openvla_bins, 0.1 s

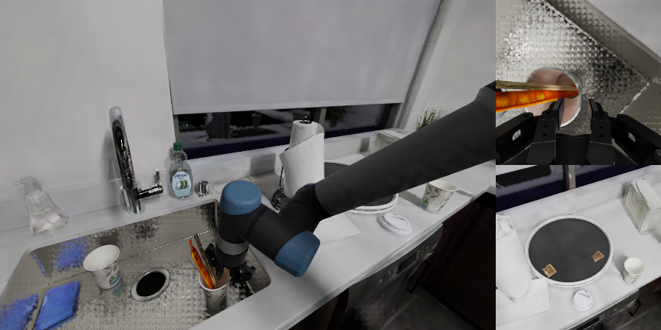R -57 296 528, -15 83 54, 89 35 -29, 30. Camera 465, 4 -91 -42

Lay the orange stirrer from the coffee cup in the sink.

123 127 128 138 124 118 90
